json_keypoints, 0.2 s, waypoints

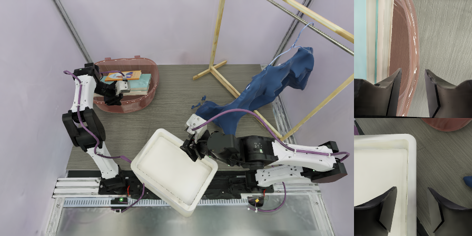R 95 -2 315, 53 74 -41, 82 -57 2, 49. L 391 320 158, 20 -55 -81, -98 -14 -15, 33. Camera -171 22 956, 49 1 -87, -1 -100 -2
{"right": {"points": [31.6, -91.3, 363.9, 66.7, 17.8, 314.1, 123.5, -22.0, 315.3]}, "left": {"points": [366.8, 386.4, 255.4, 365.2, 316.7, 154.2, 417.1, 324.1, 162.2]}}

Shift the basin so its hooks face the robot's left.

{"right": {"points": [31.6, -91.1, 364.0, 66.5, 18.1, 314.3, 123.7, -22.0, 315.5]}, "left": {"points": [366.9, 386.2, 255.4, 365.0, 316.3, 154.3, 417.4, 323.7, 162.4]}}
